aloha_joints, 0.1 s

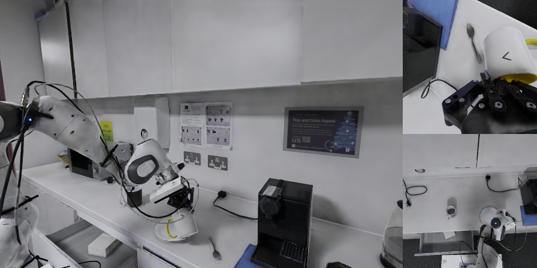R joints -29 -9 0 -141 -25 159 -38, 492 -287 138, 33 -38 -86, -40 77 -49, 10. Camera -102 -773 562, 80 58 -14, 58 -81 -1
[-0.512, -0.161, -0.006, -2.468, -0.433, 2.779, -0.657, 0.11]

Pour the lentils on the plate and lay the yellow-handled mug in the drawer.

[-0.515, -0.173, -0.002, -2.471, -0.438, 2.770, -0.651, 0.00]
